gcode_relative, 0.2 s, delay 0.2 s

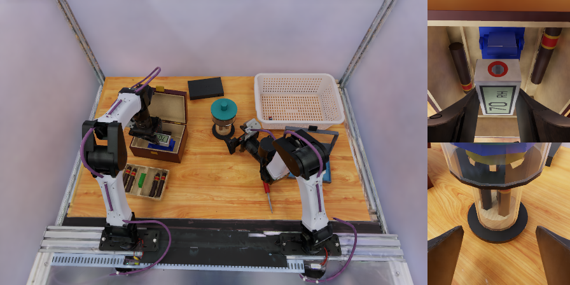R 416 -54 56, 77 64 -3, 64 -77 0, 84. L 384 254 63, 0 5 -100, 99 -15 -1, 40. Camera -167 0 976, 50 3 -86, 2 -100 -2

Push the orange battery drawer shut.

T1 G91 G1 X0.0 Y0.0 Z0.0 A0.0 B0.0 C0.0 S84.8
T2 G91 G1 X0.3 Y1.0 Z-1.5 A0.0 B0.0 C0.0 S0.0
